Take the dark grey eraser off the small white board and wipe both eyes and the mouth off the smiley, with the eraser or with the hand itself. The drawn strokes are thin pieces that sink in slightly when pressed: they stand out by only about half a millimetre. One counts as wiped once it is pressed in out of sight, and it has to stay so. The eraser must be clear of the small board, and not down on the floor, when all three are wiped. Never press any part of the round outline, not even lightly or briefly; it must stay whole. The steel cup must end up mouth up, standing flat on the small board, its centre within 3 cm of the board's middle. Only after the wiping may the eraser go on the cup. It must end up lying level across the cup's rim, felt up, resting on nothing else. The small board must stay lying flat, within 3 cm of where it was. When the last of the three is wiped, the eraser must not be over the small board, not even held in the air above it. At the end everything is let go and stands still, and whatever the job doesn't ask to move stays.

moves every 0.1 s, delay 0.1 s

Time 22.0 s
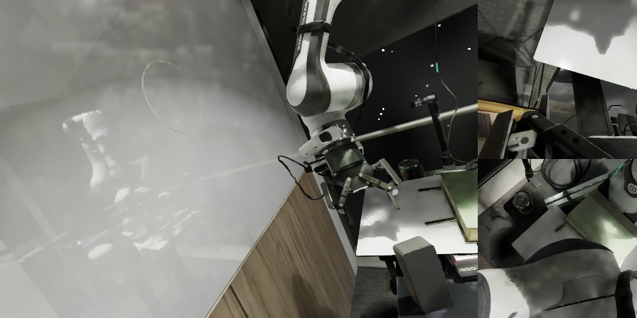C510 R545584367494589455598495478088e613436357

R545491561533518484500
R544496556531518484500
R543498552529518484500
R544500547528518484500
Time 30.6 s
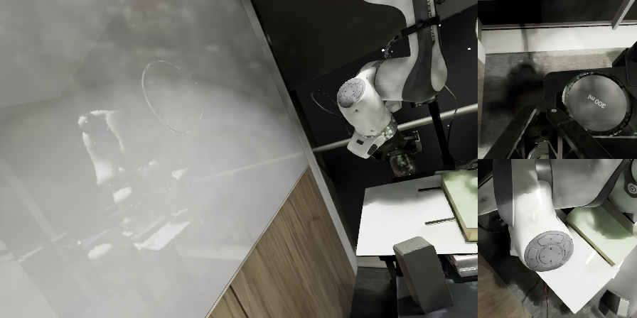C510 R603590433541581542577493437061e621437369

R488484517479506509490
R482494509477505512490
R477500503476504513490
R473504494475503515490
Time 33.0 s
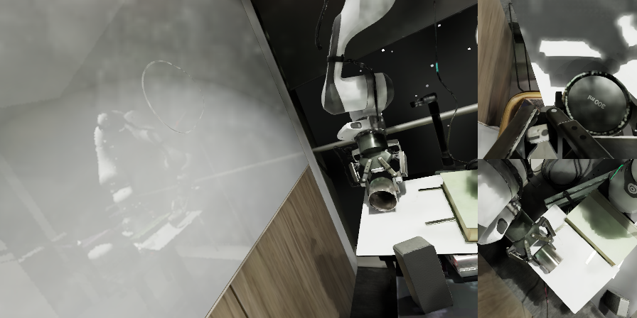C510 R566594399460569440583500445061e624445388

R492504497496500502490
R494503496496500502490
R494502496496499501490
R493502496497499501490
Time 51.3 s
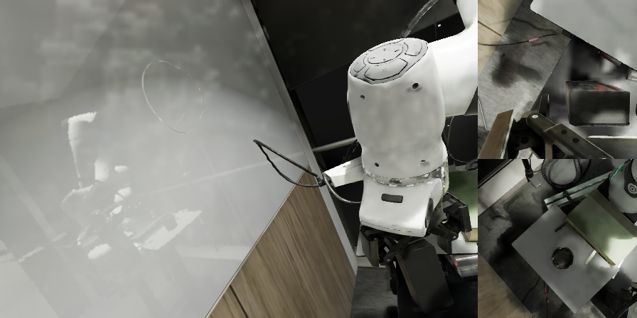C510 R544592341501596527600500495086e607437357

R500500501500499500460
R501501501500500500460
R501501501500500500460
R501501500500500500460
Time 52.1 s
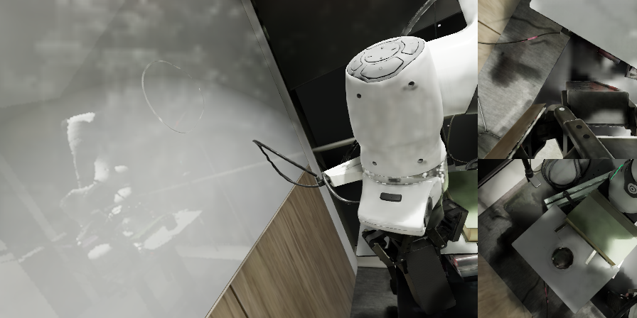C510 R544591339503597525600499494049e608437354

R490481512501499500490
R483480519500500501490
R474487528490503500490
R468495533480506499490
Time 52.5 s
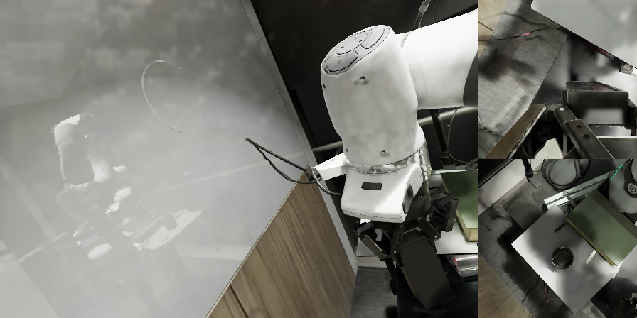C510 R542586340506597523600495493049e613435343

R476500534471508499490
R486503530465509499490
R496499526463508501490
R500493525465507504490
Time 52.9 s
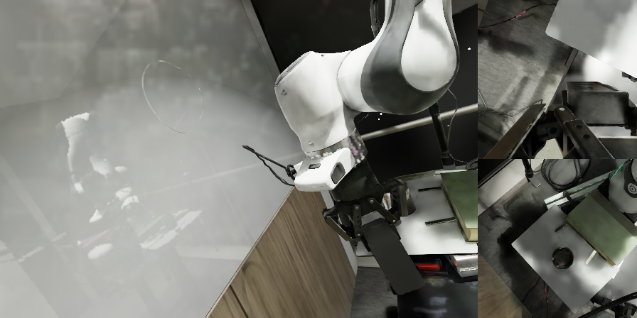C510 R537585352509600498598490486049e612435350

R508484526466507506490
R514477529465507507490
R520470535464507509490
R525465541464507511490
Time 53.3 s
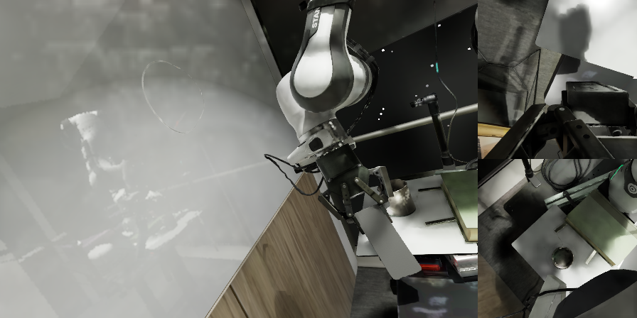C510 R541582359504592461597487480049e614435356

R529462544463507513490
R532461545461507514490
R532463545460507516490
R534466545459506517490e550532596
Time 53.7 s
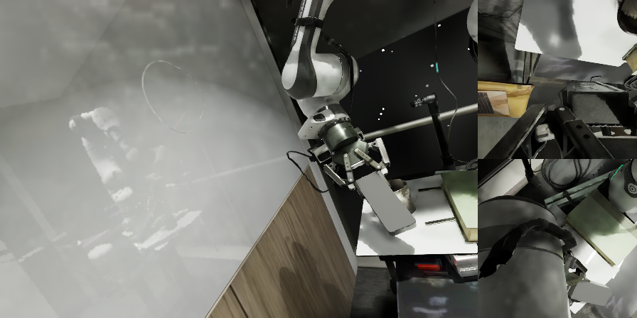C510 R553572373494573432597487478049e620437366

R532477545461506517490e553545600
R530487545464505517490
R522504539471503515490
R515516535477501513490
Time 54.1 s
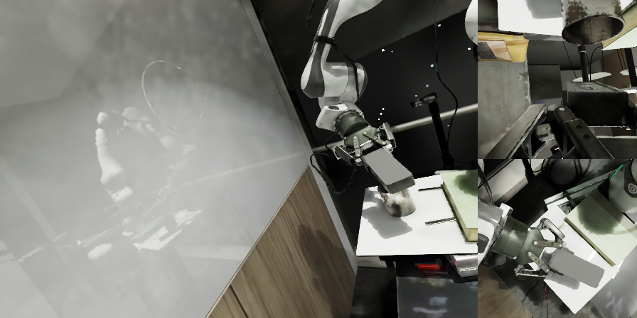C510 R566566386482544412597491476049e633446390

R505522525484500510490
R499524517490499508490
R495515510494499506490
R495506506497499504490e505518515
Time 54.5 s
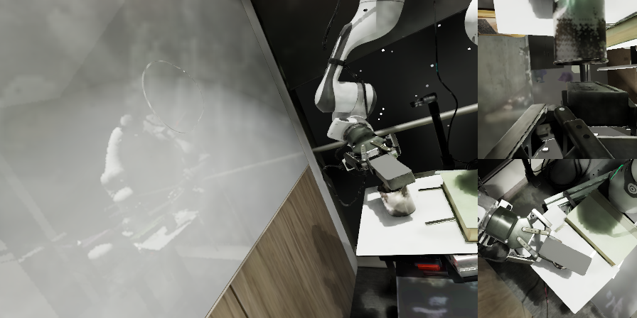C510 R570574392478528407597494475049e641460407

R496499504499499503490
R497495504
R497494504
R498494503
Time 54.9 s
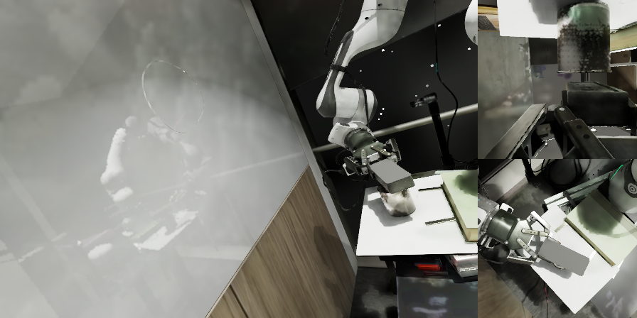C510 R569576393478526406597495476049e642464410

R498495502
R499496501
R500498501
hold
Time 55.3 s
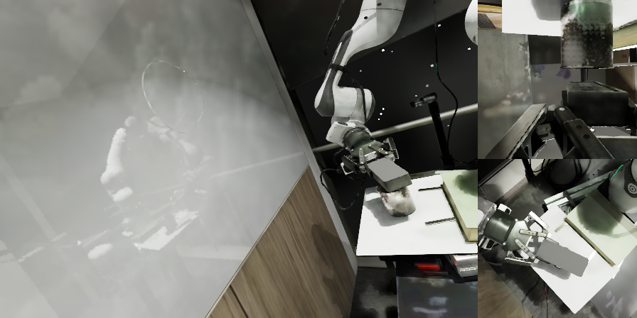C510 R569575394478526406597496477049e642464410

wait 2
R501503500
R501507500
R502511500
R502515500
R501517500
R500518501e506516511
R498517502e506516510
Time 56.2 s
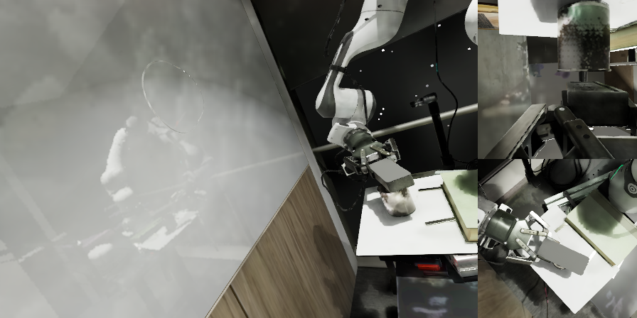C510 R570576393479525406597496477049e643465411

R497516502
R496513502
R496510502
R497509502
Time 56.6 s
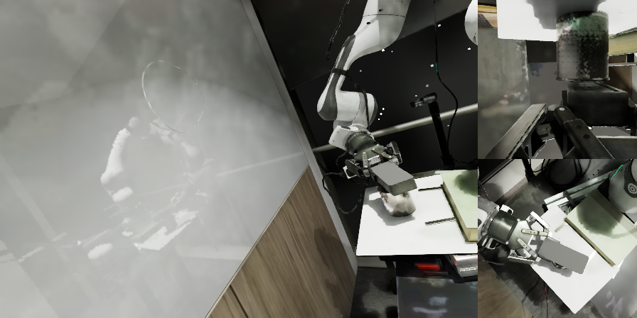C510 R570578393479525405597496478049e643468412

R497508502
R497506501
R498504500
R499502500
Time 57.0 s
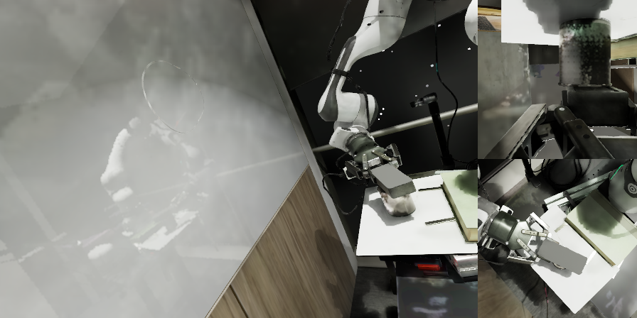C510 R569580394478526406597497477049e644469413

R499502500
R499502500
R499502500
hold
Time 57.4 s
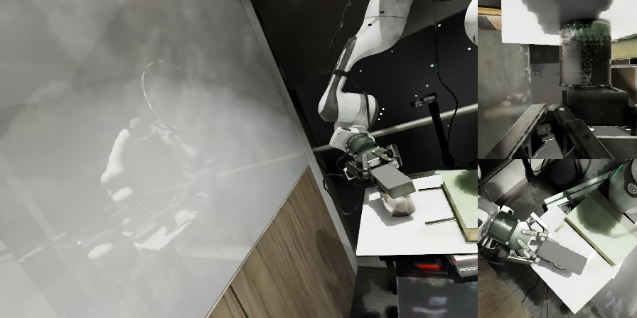C510 R569580394478525406597496476049e644469413

hold
hold
R500501500500500500538
R500501500500500500538
R500501501500500500538
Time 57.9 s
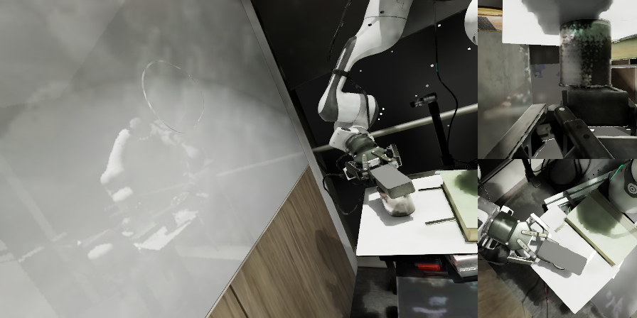C510 R569580394478526406597496476053e644469413

R501499500499499500531
R504493510499499500522
R506489522499499500513
R509480536
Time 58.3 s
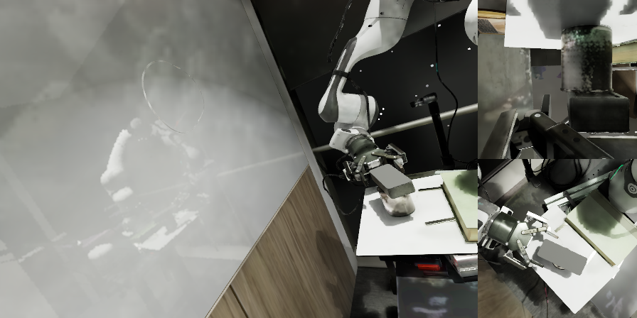C510 R569581395478527406597497476086e645470413

R513473545
R514469546
R514467544
R512467535
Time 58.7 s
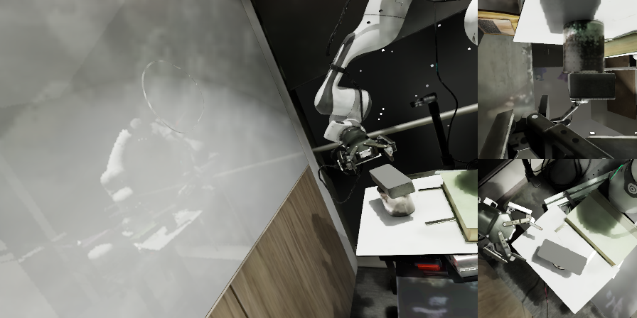C510 R571575407478528407597497476088e645470413

R510468528497499500500
R508471520497499500500
R507473514
R505479508
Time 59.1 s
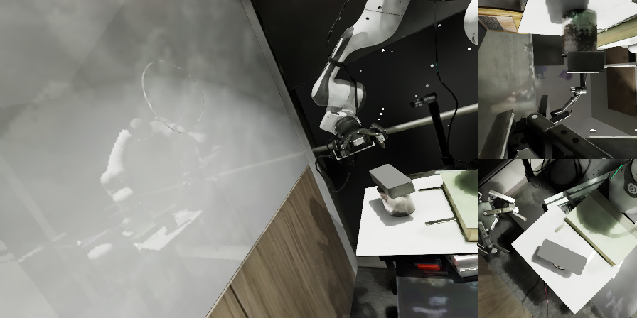C510 R573568416477527407597496475088e646470413

R504483503
R503486500
R502487499
R502487499
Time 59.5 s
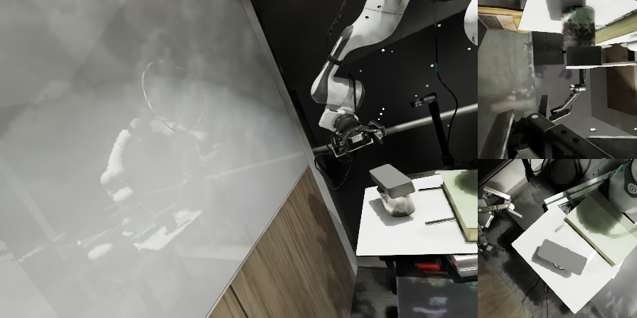C510 R574567418477527406597496476088e646470413

R502488499
R501489499
R500492500
R500494500
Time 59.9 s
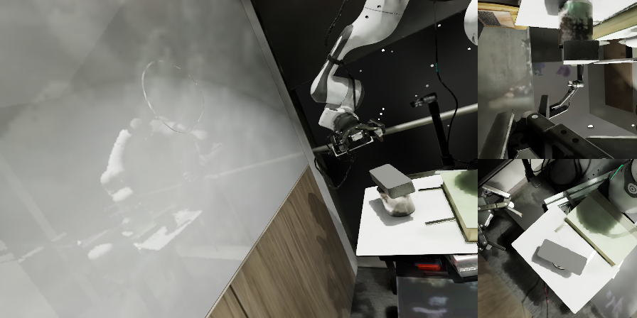C510 R575565417478526406597496477088e646470413

R500497500
hold
hold
hold
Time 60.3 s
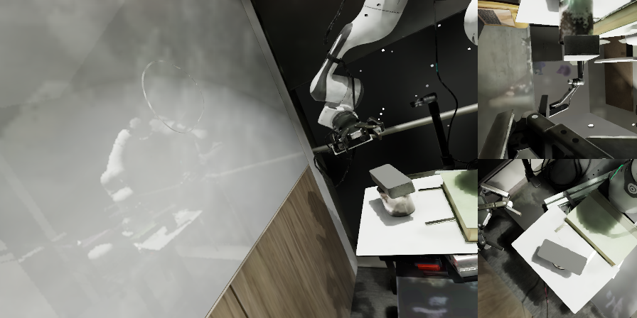C510 R574563418478525406597496476088e646469412

R500501498
R500501498
R500501498
R500501498
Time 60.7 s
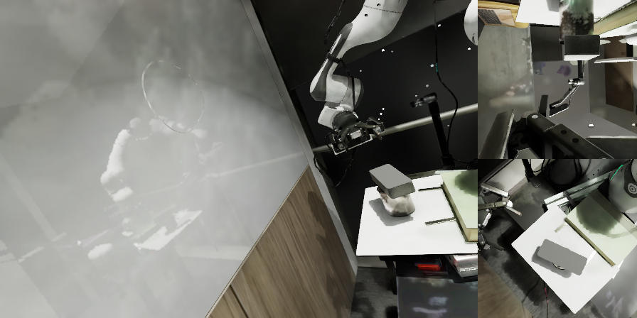C510 R574563418478525406597496476088e646469412

R500501499
R500501499
hold
hold
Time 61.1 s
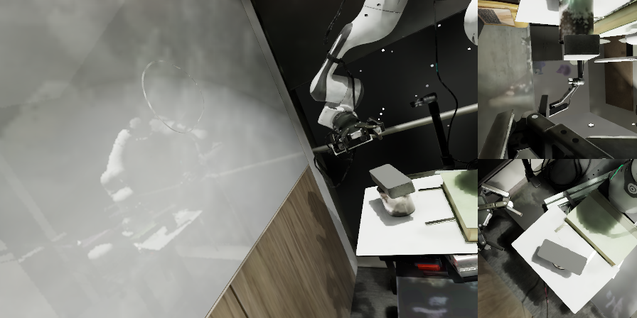C510 R574563417478525406597496476088e646469412

hold
hold
hold
hold
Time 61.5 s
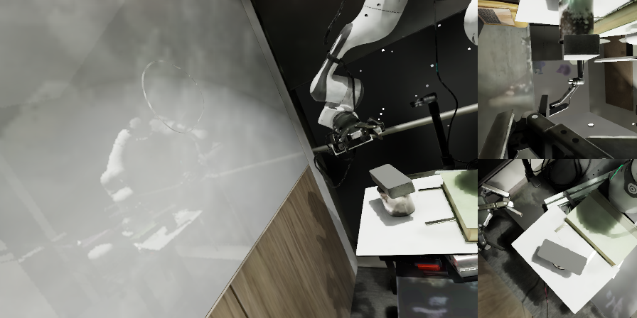C510 R574563417478525406597496476088e646469412

done
